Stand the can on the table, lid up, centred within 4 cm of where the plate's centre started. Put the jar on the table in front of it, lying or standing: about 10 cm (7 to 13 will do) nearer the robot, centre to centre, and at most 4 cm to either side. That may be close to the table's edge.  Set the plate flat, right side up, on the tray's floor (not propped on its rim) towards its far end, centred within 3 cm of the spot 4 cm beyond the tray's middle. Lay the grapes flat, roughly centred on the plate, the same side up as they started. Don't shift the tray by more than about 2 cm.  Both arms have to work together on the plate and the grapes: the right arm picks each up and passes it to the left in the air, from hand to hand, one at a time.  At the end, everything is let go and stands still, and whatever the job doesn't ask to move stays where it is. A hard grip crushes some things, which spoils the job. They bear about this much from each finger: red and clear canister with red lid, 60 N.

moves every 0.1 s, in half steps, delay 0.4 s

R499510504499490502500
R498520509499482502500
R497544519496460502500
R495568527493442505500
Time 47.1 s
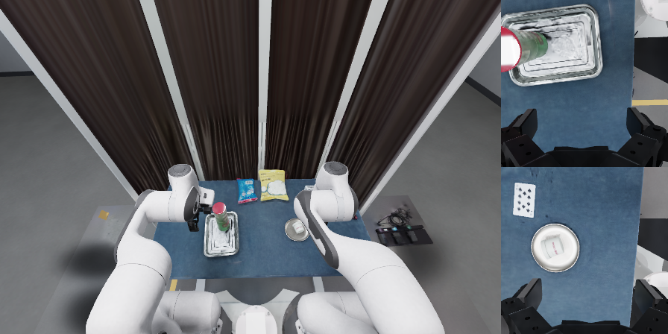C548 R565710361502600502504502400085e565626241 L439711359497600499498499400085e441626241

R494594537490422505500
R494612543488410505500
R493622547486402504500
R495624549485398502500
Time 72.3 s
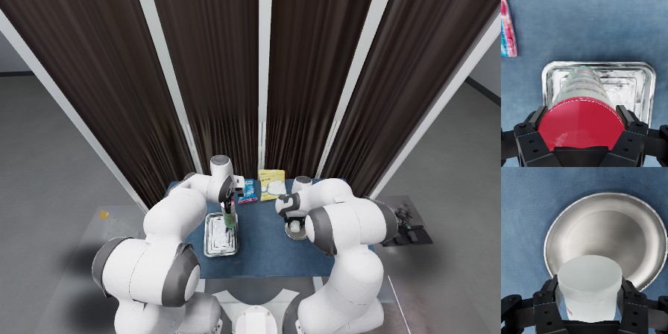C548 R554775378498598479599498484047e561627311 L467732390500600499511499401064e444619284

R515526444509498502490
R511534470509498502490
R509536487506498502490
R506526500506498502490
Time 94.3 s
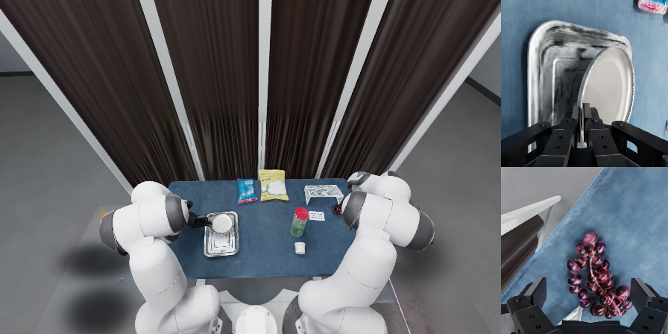C548 R642768405488599511426499432077e590638322 L438773386569572513570430513003e427631319

R497550503502494501500 L495528493508500497497
R496564505502492501500 L497534495507498495497
R492568509502492501500 L501532498505496497497
R491566513504494501500 L505530504503496497497
R493558517506496502500 L503520508504494498497
R493550517505496504500 L504512511503494500497
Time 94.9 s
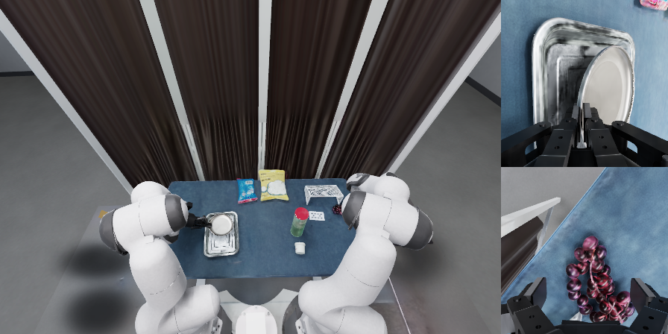C548 R642773405489599510427499432077e591640324 L437776385569571513570430510003e426632320

R497532516505496504500 L505504512503494500518
R498516514506496505500 L507500514503494500518
R499504513507496504500 L507500514503494500516
R499498513507496504500 L506500511503494500507
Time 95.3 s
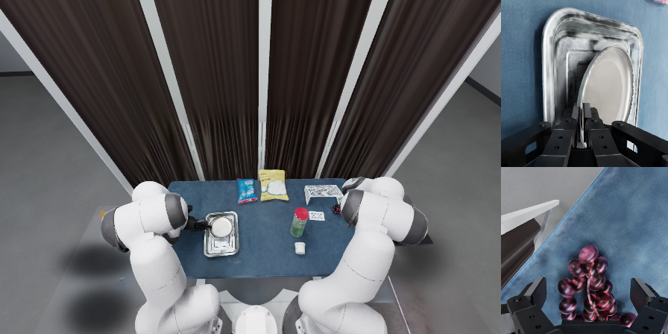C548 R640782405490599509427499431077e593644328 L437779384570570513570429509003e425634322

R498496511506496505460 L491494508502494501500
R498498509506498505460 L480482504502494501500
R498500506505498504460 L470464500504498501500
R500500503503498503460 L463446497506504502500
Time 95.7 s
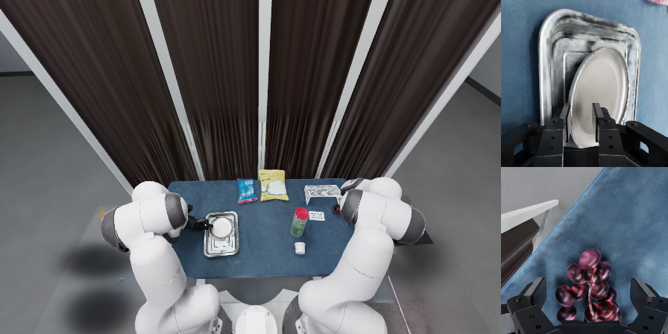C548 R641784405490599509428499431077e594646330 L437778384570570513569428509021e425634322

R500502500502498501460 L474412496520528502509
R500502500500500500460 L487384497530548502509
R499486492500500500460 L506364502543566503515
R499472483500500500460 L522354506551578505509
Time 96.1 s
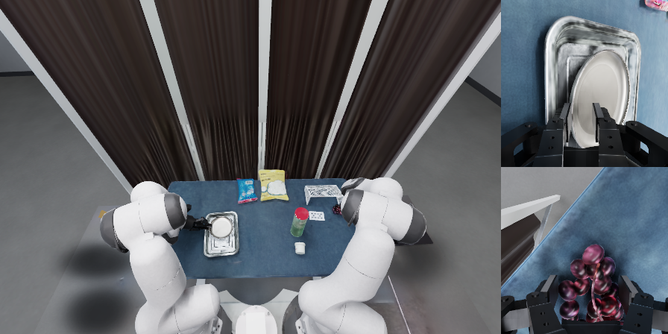C548 R640784406488599512428499430048e594646329 L434776385570570515569429509021e425632320

R499442456 L548366513556586506515
R497414431 L569382518557588505509
R491378428 L601408528557590508515
R483354432 L621428532557592508509
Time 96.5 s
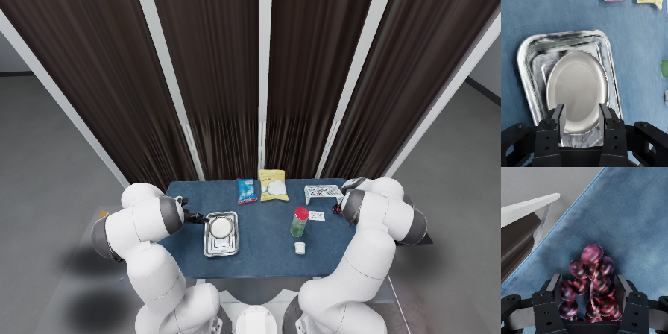C548 R640784406488599512428500430048e594645328 L433760387573568507567430475039e427628312

R454354452 L631440535557594508515
R429364469 L634444538556594506509
R384384486493502502490 L629444541556592506515
R350402498492504501490 L625444543558592506509
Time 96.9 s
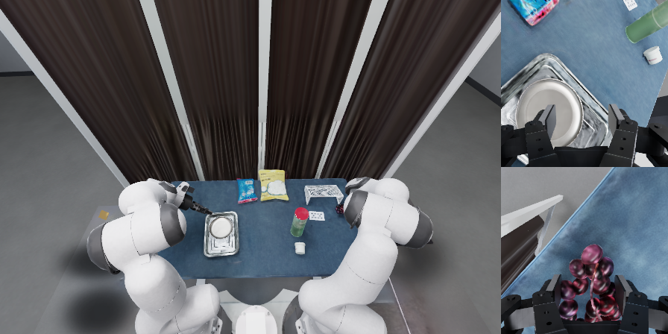C548 R643773402488598514428501430048e592639322 L445743391572569496547447429057e431624306

R327410505492506501490 L615446542554588505513
R320412507492506501490 L608452541551582505507
R323410504492506501490 L582466534540566506508
R331408501493508499490 L560478529530550505500
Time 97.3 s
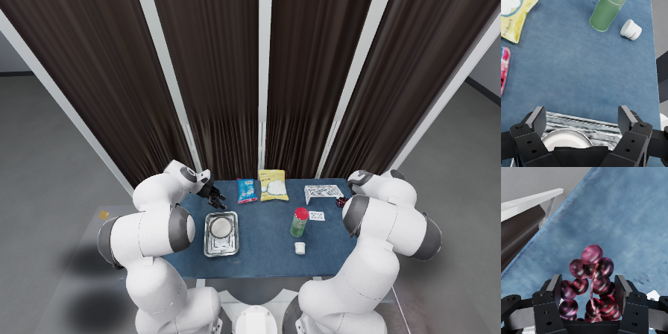C548 R632755404487598515430502429048e584630313 L467734398566574484507473404075e437624306

R337408501493508499490 L531494519519530503500
R340410500493508499490 L511504515509516502500
R341418496493508496490 L501510508503508503500
R344426493493508496490 L498510506502504504500
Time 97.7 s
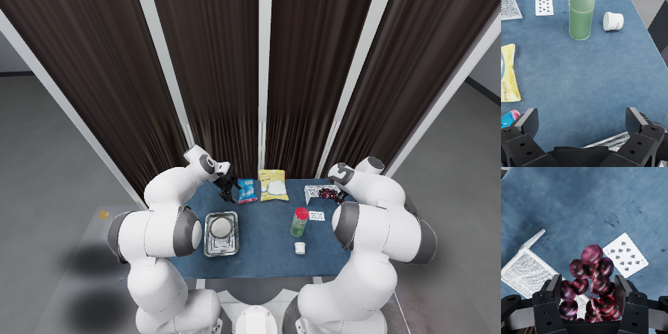C548 R606743411487598514429501429048e575625306 L482726403557579480472496404085e440624307

R346442482493508496490 L497508503
R348456473493508496490 L497504503
R351480454493508496490 L499504504
R351498439493508496490 L502502504
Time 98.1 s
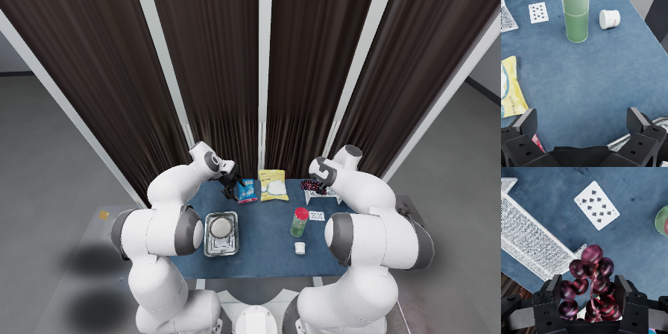C548 R581731416486598515429500430048e569622300 L484726404557580479466499406085e441625308

R353518419494508495490 L503502503
R355532407495508493490 L503502503
R356538403498510493490
R355542402501510493490
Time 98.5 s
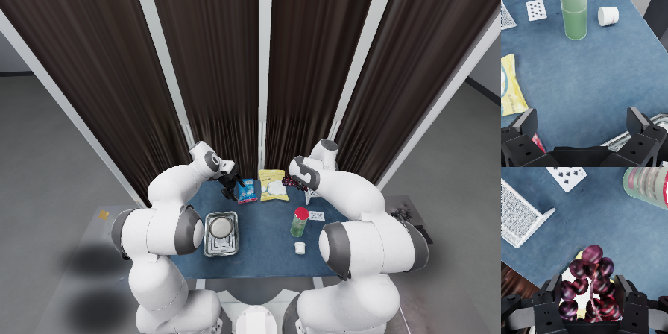C548 R555726415485598513429499430048e564621296 L483726404555581479465499406085e441625308

R366540407502510494490
R377536413502508494490
R413526429502508494490
R441518446502508494490
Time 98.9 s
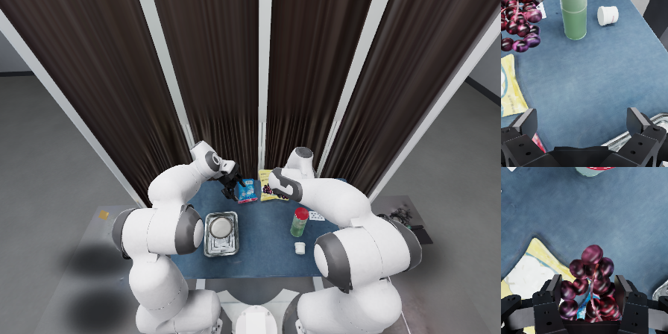C548 R530732405485598511428497431048e560620293 L484727404555581479465499406085e441625309

R477510466502508494490
R500504479502508494490
R510502485502508494490
R513500488502506494490
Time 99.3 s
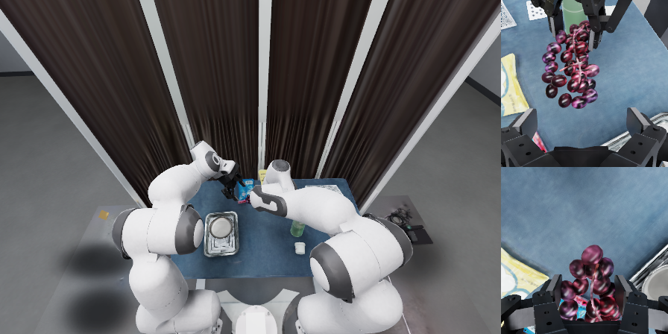C548 R511737395485598510428496431048e557620292 L484727405555581479465500406085e441625309

R513500485502506494490
R513500485502506494490
R512500486502506494490
R508498488
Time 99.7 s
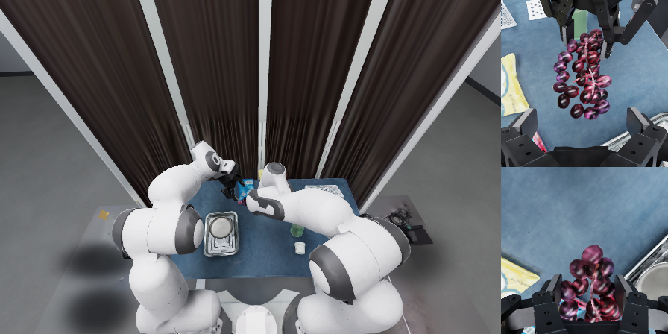C548 R509738394485598511427497432048e557620291 L484727405555581479465500406085e441625309

R505496491
R501496496
hold
hold
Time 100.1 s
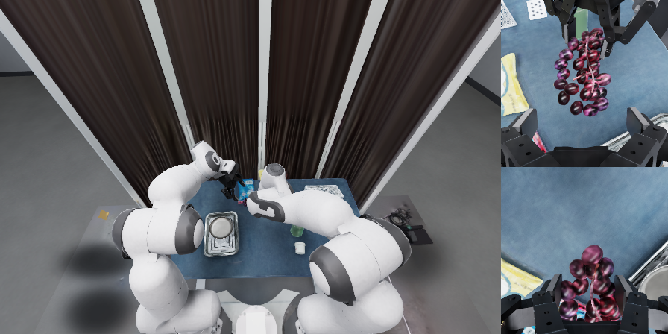C548 R511738393488599512426499433048e557620290 L484727405555581479466499406085e441625309

hold
hold
hold
hold
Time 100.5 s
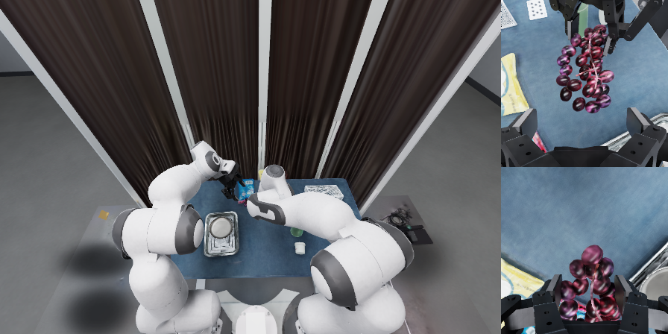C548 R511738392489599512425500434048e557620289 L484727405555581479466499406085e441625309

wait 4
L511516494500500497500
L522530490
L534548485498500496500
L544558480498500493500
L547558483498500493500
R499498504 L546554484499500492500
R499498504 L542546489501500493500
R499498504 L538540490502498491500
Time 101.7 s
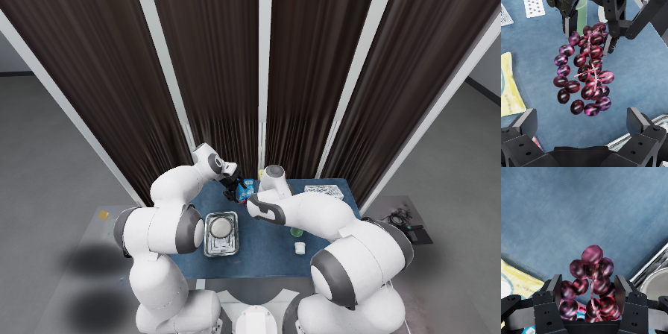C548 R511738392489599512425500434047e557620289 L487732403554581478465498406085e442626310

L527526494502498491500
L515514498502500491500
L507502501504500493500
L506498502504500493500
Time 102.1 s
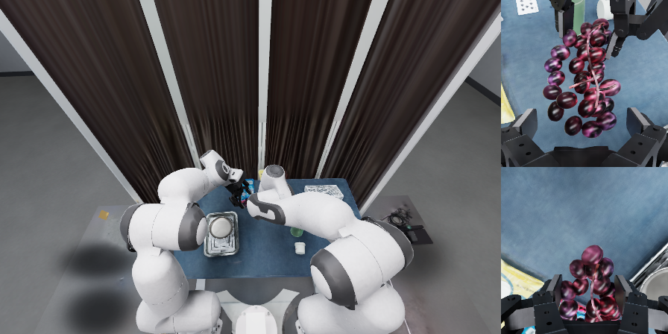C548 R511738392489599512425500434047e557620289 L492740401554581477465497406085e443627313

L506496502504500493460
L507496501502500491460
L506498500502500494460
L503500500501500496460
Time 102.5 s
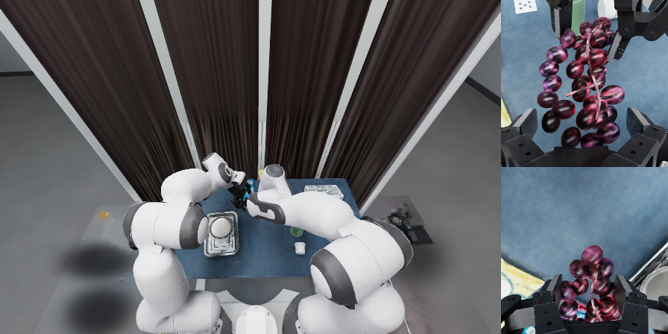C548 R511738392489599512425500434047e557620290 L494742400554581477465497406085e443627314

L501500498500500497460
L500500497500500497460
L500500497500500497460
hold
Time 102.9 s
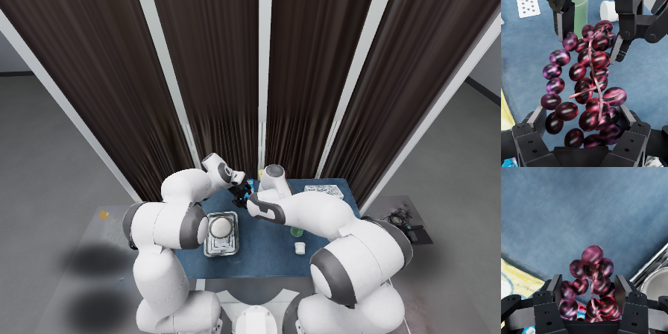C548 R511738392489599512425500434047e557620290 L494742401556580478465499406067e443627314

hold
hold
hold
R498498499500500503538
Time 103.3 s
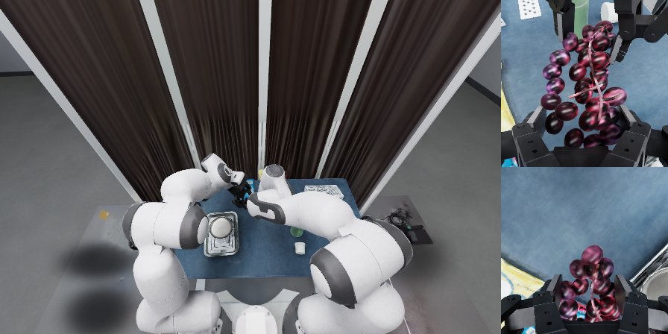C548 R511738392489599512425500434047e557620290 L494742401557580479465500406067e443627314

R498498499500500503538
R498498499500500503538
R500500497500500500530
R504484495500498500522 L500496503
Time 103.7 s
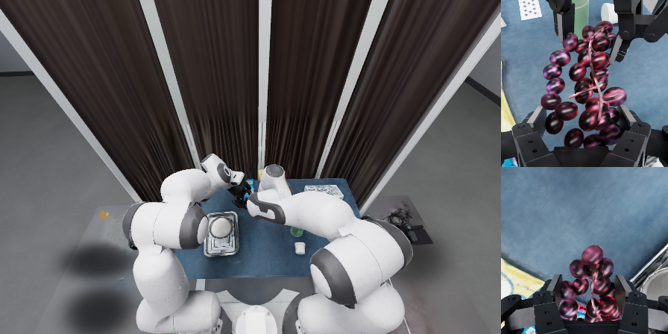C548 R511738392489599512425500434047e557620290 L494742401557579479465500406067e443627314

R507466492500498500513 L502494504
R520436486 L502494504
R533410478497500497500 L502494504
R575404470492500493500 L486502501500500503490
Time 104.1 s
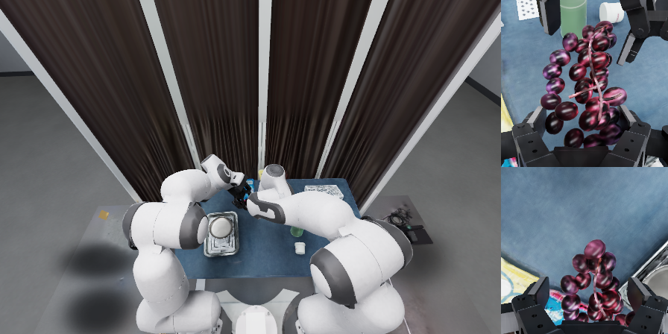C548 R511738393488599512425499434080e557620289 L494743400557579478465500406067e443627314

R608408465488500489500 L470510500
R644426451485500487500 L433530497502504507490
R663442438482500484500 L399550491503506508490
R661460423482500484500 L363574483504510511490
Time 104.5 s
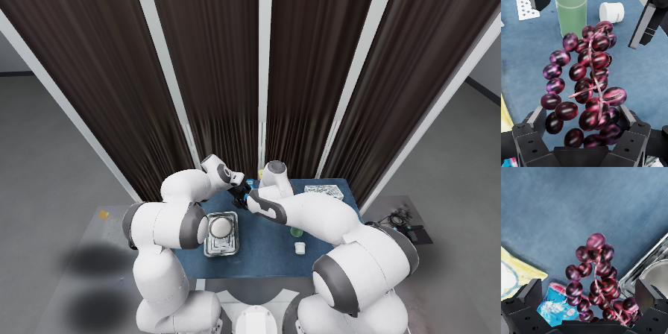C548 R513728392488598513425500434085e558619283 L494742400557579478465500406067e443627314

R656474411483500483500 L343588479504512514490
R622486416486498485500 L334598480502514515490
R596492424489498488500 L336602481504514517490
R559498445492498491500 L355606487504514517490
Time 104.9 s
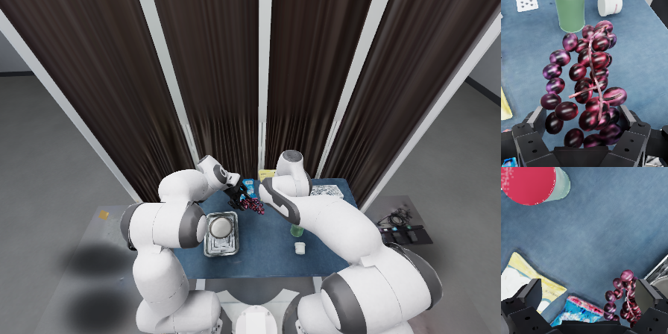C548 R534717388493600506425499434085e561619272 L484746400556580479464501407067e441628315

R537502461494500492500 L372608491505512515490
R522504472495500493500 L405594493502512513490
R520504477495500493500 L430578497502510510490
R518504479495500493500 L457552500502508510490
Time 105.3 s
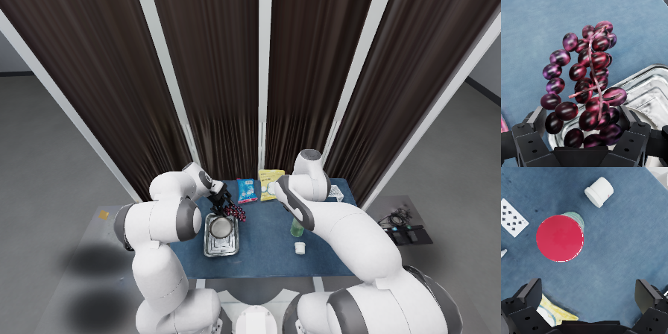C548 R547715380497600502425499434085e562619265 L463757397551583478461500408067e437630317

R518504479495500493500 L473532506502508507490
R516502482 L483518507502506507490
R511500488 L485512508502506507490
R507498492 L485512508502506507490
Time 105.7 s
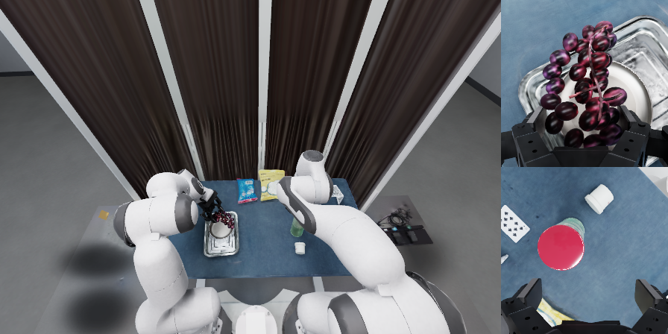C548 R549715378498600501425499434085e562620262 L449770395547585478458499409067e433633323

L486514507502506507490
L489512506500504506490
L493512505
L497508503
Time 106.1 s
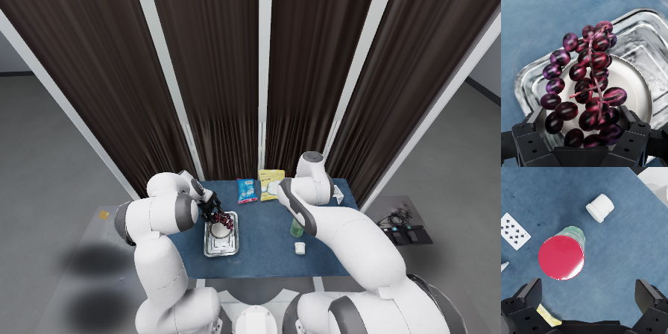C548 R551715376500600499426499433085e562620261 L448770395546586478457500410067e433634324

L499504502
hold
hold
hold
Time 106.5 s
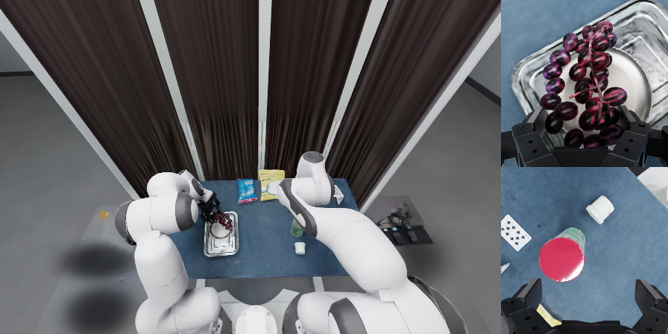C548 R551715376500600499425500433085e562620261 L447772396544587477455499411067e432634324

hold
hold
hold
hold
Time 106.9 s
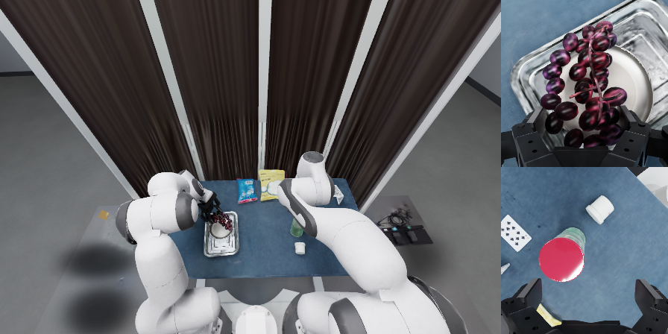C548 R551715376500600499425500434085e562620261 L446772396544587477455499411067e432635325

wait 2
L501510487
L499524477501498498490
L498534475
L500542476
L502542483
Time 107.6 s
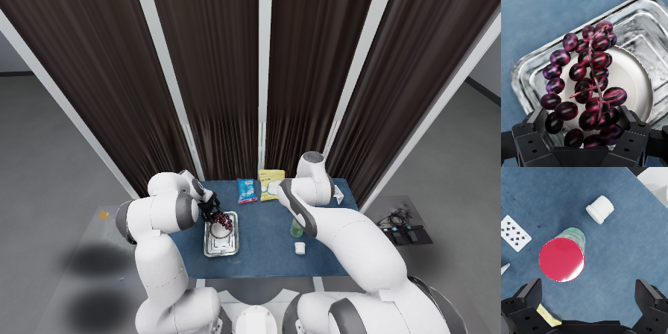C548 R551715376500600499425500434085e562620261 L447772396544587477455499411067e432635325

L502542491502500494490
L505530497504500493490
L506520500504500493490
L506510502504500493490
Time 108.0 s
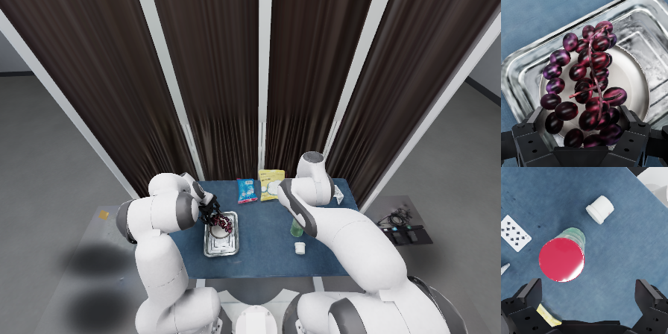C548 R551715376500600499425500434085e562620261 L446776393543587476456497410067e432636326

L506504505505500494490
L506502505505500494516
L506504505505500494516
L507504504504500493516
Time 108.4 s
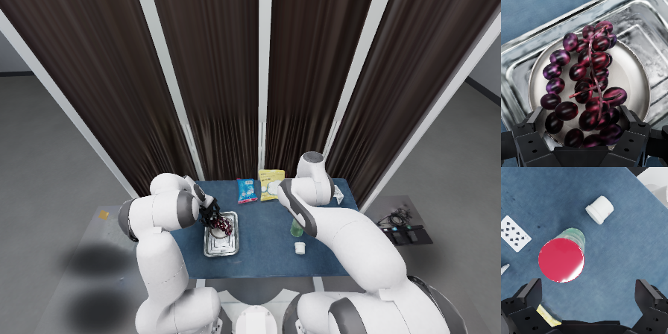C548 R551715376500600499425499434085e562620261 L445780392542587476456496410067e432637328

L504504501502500494509
L493486505
L483468507
L473436513
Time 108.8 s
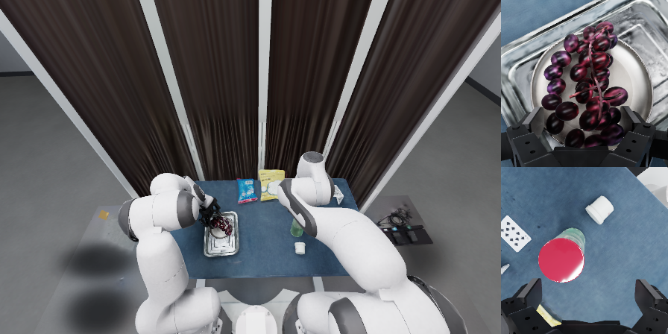C548 R551715376500600499425499434085e562620261 L446780393543587477456498410077e432637328

L467408516
L469372510
L469350502
L475362492495502506500
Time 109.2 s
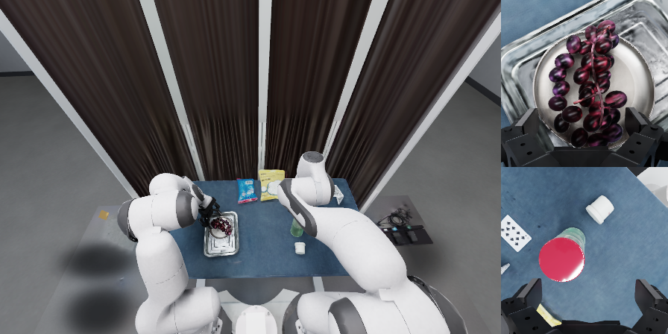C548 R551715376500600499425500434085e562620261 L444779394545587479456501410082e431636326

L481382486493500508500
L487426481493500508500
L490460478492500506500
L489484477489500506500
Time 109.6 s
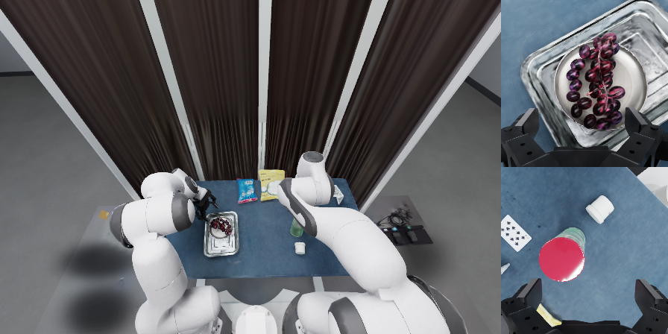C548 R551715376500600499425500434085e562620261 L441762398548586481456504410082e431632321

L489492477489500506500
L489494477489500506500
L487494478491500508500
L490492484493500505500
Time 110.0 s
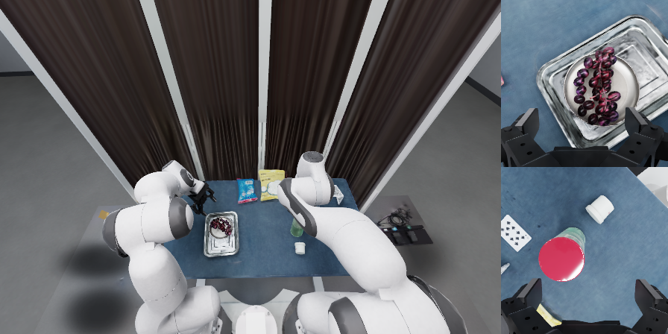C548 R551715376500600499425499434085e562620261 L441753399548586482456505410082e432629315

L494492489
L500492494
L501494498
L503496500
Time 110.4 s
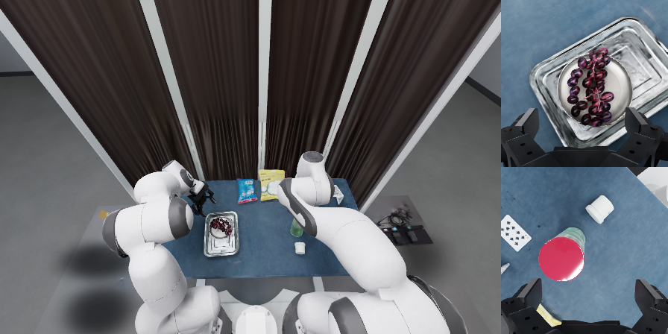C548 R551715376500600499425499434085e562620261 L440753397546586478456501410082e432628315

hold
hold
hold
hold
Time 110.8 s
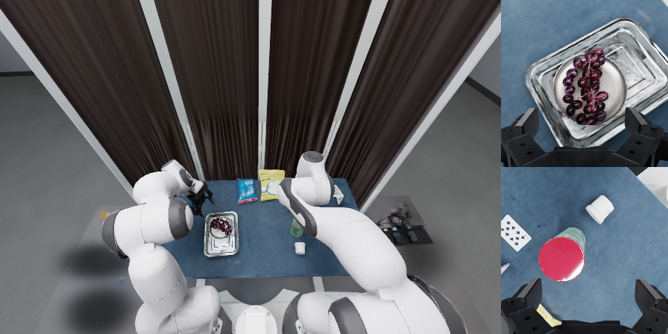C548 R551715376500600499425499434085e562620261 L439752396545586478456500410082e432628314

hold
hold
hold
hold
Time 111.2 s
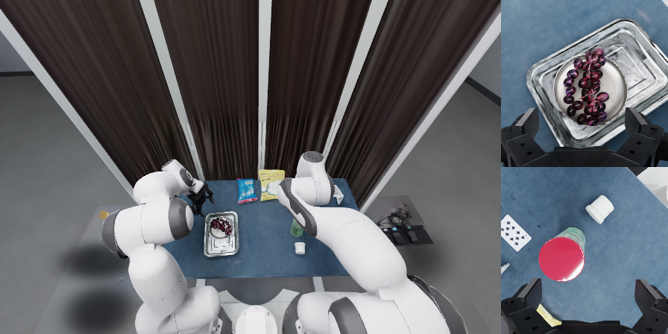C548 R551715376500600499425499434085e562620261 L440752396545586478456500410082e432628314

hold
hold
hold
hold
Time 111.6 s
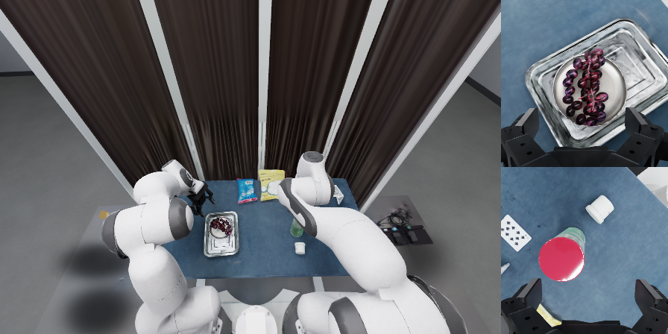C548 R551715376500600499425499434085e562620261 L440752396545586478456500410082e432628314

hold
hold
hold
hold
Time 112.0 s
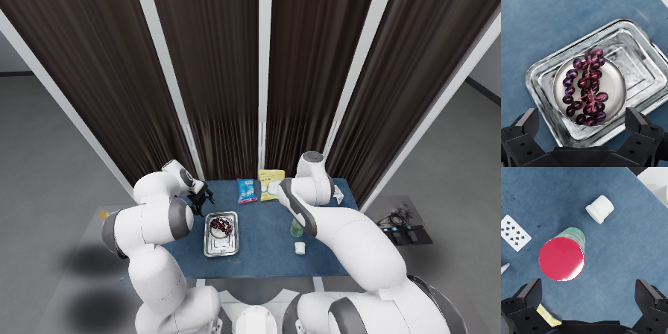C548 R551715376500600499425499434085e562620261 L440752396545586478456500410082e432628314

done
